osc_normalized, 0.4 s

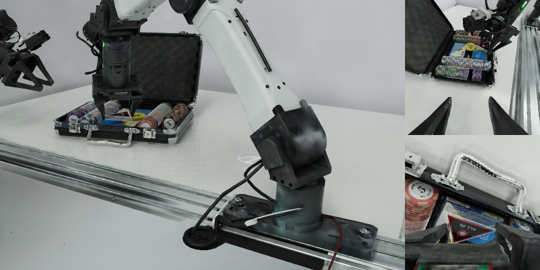R 214 87 59, 25 26 -93, -71 71 1, 59. L 187 293 113, 34 -75 -57, -91 -42 0, 62. Camera -497 -514 318, 84 44 -32, 47 -88 1

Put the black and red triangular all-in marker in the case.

[0.000, 0.000, -0.031, 0.000, 0.000, 0.000, -0.13, 0.000, 0.000, 0.000, 0.000, 0.000, 0.000, -0.30]
